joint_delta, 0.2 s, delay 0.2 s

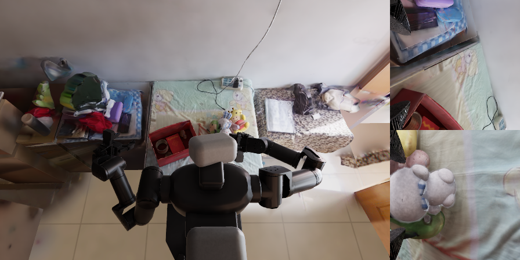R joints -39 -60 68 -117 78 -15 42, 452 -145 80, 57 30 -77, -11 95 29, 92. L joints 13 16 46 -133 -18 54 -80, 374 448 222, 75 -29 -59, -38 -92 -3, 92. Camera -187 48 1382, 46 1 -89, 0 -100 -1

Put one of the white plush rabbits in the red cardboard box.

R496532508542515498487500
